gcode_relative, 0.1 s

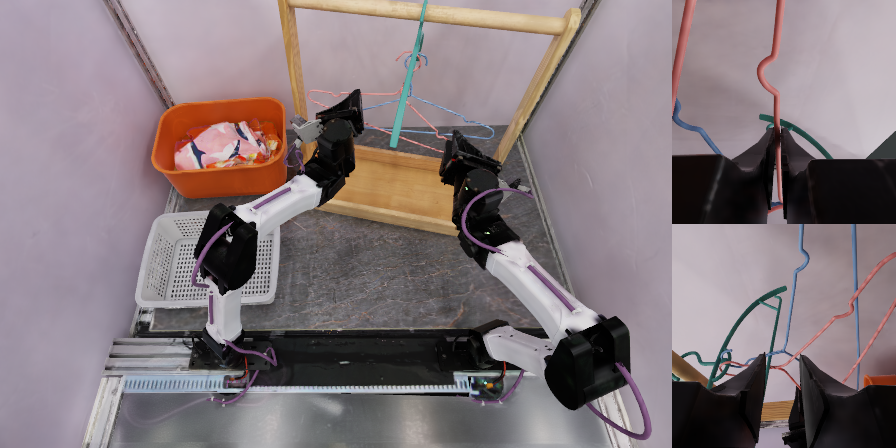R 384 -226 344, 98 -22 -2, 4 24 -97, 28. L 513 -7 362, 100 3 7, -8 18 98, 4. Camera -175 10 956, 50 3 -86, 1 -100 -3

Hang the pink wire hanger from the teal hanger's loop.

T1 G91 G1 X0.0 Y0.0 Z0.0 A0.0 B0.0 C0.0 S27.5
T2 G91 G1 X0.0 Y0.0 Z0.0 A0.0 B0.0 C0.0 S0.0
